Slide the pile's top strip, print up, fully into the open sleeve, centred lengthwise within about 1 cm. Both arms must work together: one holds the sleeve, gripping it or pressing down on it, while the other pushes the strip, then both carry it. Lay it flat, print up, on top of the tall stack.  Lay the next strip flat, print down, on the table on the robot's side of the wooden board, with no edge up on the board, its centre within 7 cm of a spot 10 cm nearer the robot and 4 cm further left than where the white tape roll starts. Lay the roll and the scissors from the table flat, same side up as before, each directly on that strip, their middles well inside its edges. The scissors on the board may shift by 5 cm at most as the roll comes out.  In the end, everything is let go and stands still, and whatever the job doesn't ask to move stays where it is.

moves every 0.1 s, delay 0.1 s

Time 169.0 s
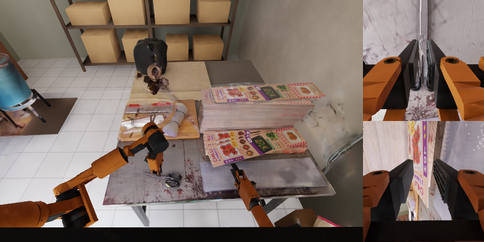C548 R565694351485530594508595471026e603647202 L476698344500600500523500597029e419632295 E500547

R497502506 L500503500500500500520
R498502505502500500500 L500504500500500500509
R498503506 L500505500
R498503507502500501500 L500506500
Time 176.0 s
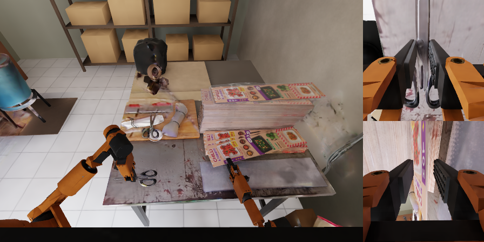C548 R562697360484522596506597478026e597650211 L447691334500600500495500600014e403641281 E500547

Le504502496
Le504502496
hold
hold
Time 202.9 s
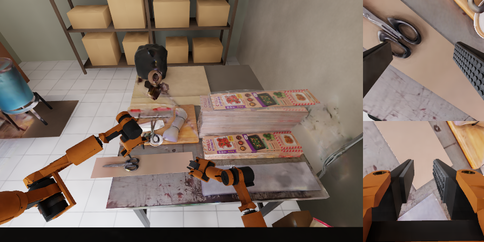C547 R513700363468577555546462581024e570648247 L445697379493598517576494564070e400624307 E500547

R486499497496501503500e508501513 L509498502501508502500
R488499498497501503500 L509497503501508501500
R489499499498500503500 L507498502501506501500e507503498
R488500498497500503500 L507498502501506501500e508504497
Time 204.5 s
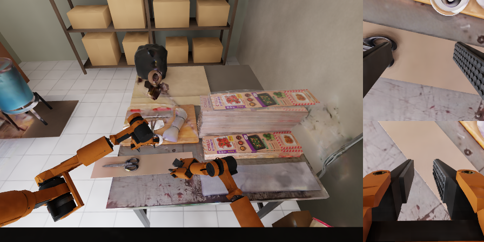C547 R491699358455579541554487583024e570646259 L459693383496596526597497525070e408625307 E500547

R490499498498501503500 L506498501501505501500
R490500498498500503500 L505498501501505500500
R492500499498500502500e506499510 L505499501500505500500
R494499499e509500511 L505499501500503501500e508503497
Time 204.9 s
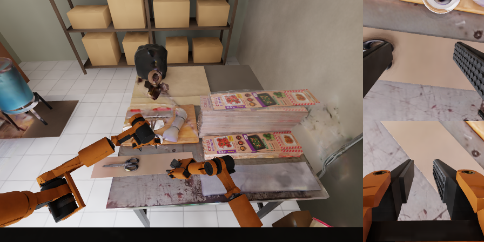C547 R487699357452579539555492583024e570646261 L461693383497596527598498518070e409625307 E500547

R495499500499500501500 L504498501501503501500e509504495
R495500499 L505499500500503500500
R494500499499500501500 L503499500500503500500
R495500499499501501500 L503498501501503500500
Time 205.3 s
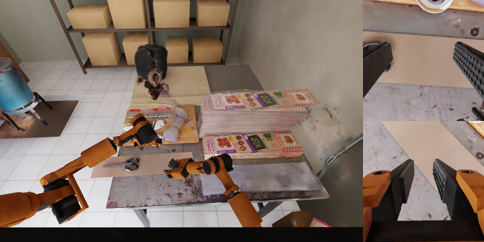C547 R486700357452579538555494583024e572646264 L462693384497596528599499514070e411626307 E500547

R495499499498501502500e507500508 L503499501500503500500
R495499499e509500510 L503499501500503501500
R497500500 L503499501e506503497
R496500499499500501500 L502499500501502500500e506504495
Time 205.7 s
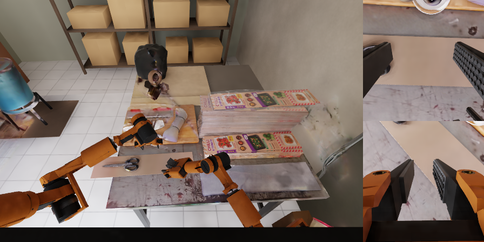C547 R484699357450579537556496583024e572645266 L464692384498596529600500510070e411625307 E500547

R496500499 L503498500501503500500
R496500500499500501500 L503499500
R495500500e506499508 L503499501500502500500
R495499499499500502500e507499508 L503499501500503500500
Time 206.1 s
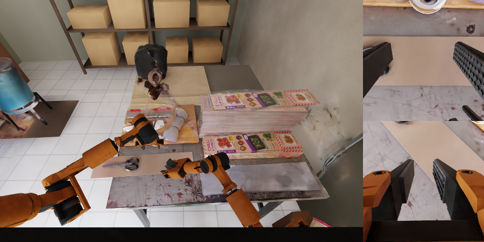C547 R481699356449578535556499583024e573645267 L464692384498596529600500507070e412626306 E500547

R496499499 L503499501500503501500
R498500500499501501500 L502499500
hold
Re503499504
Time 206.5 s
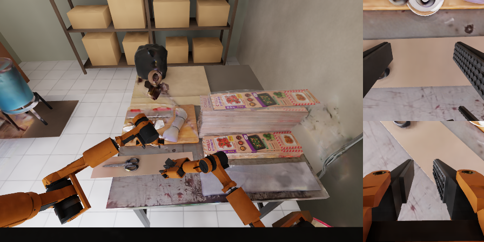C547 R481699356448578535556500583024e574645269 L465692385498596529600501505070e413626306 E500547

Re503499504
hold
hold
hold
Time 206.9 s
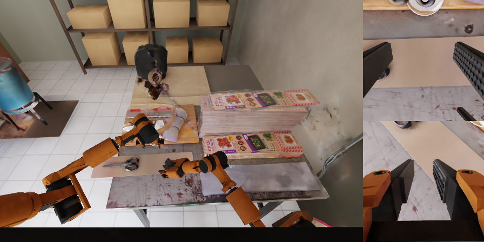C547 R480699356448578535556501583024e574645270 L465692385498596529600501505070e412626307 E500547

hold
B506502500
B511503500
B515504500
B518504500
B519505500
B519505500
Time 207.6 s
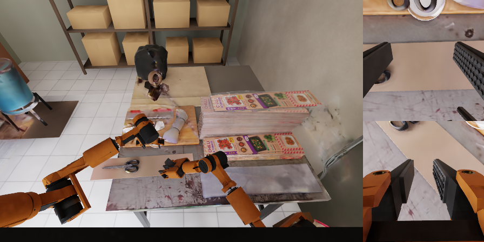C547 R481699352447578534555501584024e576645267 L465692381498596529600501506070e414626302 E500547

B519505500
B519505500
B519505500
B519506500
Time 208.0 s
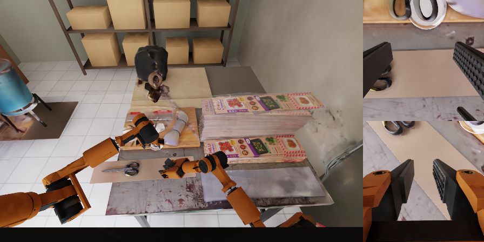C548 R475699352448578535557501582024e568645264 L460693381498596529600501504070e407626303 E500547

B519506500
B519506500
B519505500
B519505500
